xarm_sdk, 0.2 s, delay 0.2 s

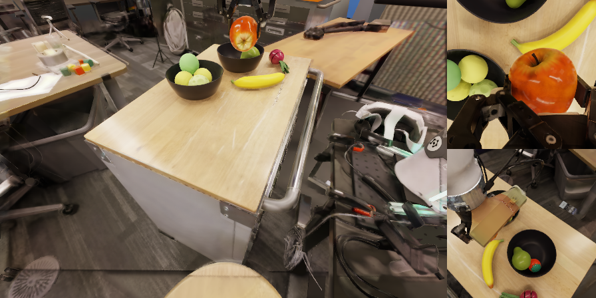R 547 -69 153, 1 0 -100, -100 -5 -1, 71. Camera 370 446 305, 29 -61 -74, -91 -41 -2
arm.set_servo_cartesian([547.0, -69.2, 153.3, -179.2, 0.1, -87.2])
arm.set_gripper_position(695)

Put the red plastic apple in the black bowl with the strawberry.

arm.set_servo_cartesian([590.0, -128.2, 145.4, -179.8, 0.0, -110.7])
arm.set_gripper_position(304)
